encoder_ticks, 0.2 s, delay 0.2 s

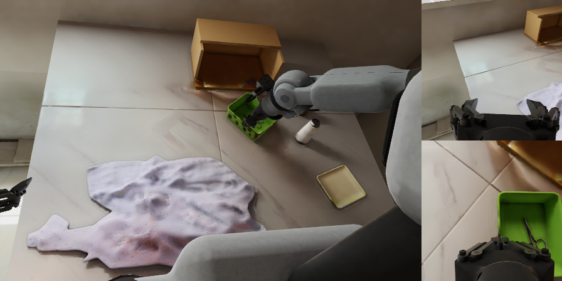R joints 59 61 -120 98 124 -31 11, 550 -158 43, 29 9 -95, 62 -78 12, 3. L joints 135 -48 -113 -123 -53 34 48, 298 447 227, 75 -31 -58, -39 -92 -1, 89. Camera -12 202 857, 51 -24 -83, -12 -97 21
2722,2743,683,3158,3459,1696,2171,3,3583,1502,758,648,1450,2432,2600,89

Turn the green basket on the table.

2772,2720,587,3170,3137,1777,1902,0,3583,1502,758,648,1450,2432,2600,89
